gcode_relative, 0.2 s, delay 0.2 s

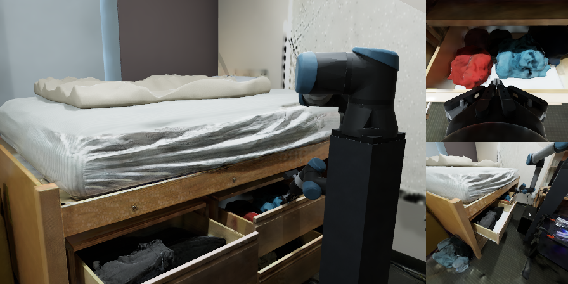R 593 -233 -467, 57 13 -81, 21 -98 -1, 1. Camera -623 848 203, 85 -48 -22, -49 -87 0

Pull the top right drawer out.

G91 G1 X-18.7 Y-4.3 Z-0.6 A-0.3 B0.9 C0.1 S0.7
